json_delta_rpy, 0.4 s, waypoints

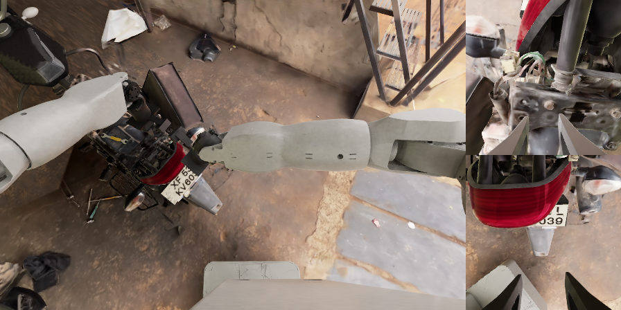R 464 196 942, 26 36 -90, 80 -60 -1, 38. L 612 372 887, -6 -7 -100, -86 51 1, 27. Base. Camera 157 60 1601, 44 2 -90, 0 -100 -3

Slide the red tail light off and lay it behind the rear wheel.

{"right": {"position": {"x": 35.1, "y": 53.5, "z": -12.9}, "rotation": {"roll": -2.5, "pitch": 1.9, "yaw": 0.1}}, "left": {"position": {"x": 16.9, "y": 89.8, "z": -1.5}, "rotation": {"roll": 2.2, "pitch": -1.7, "yaw": 5.9}}}
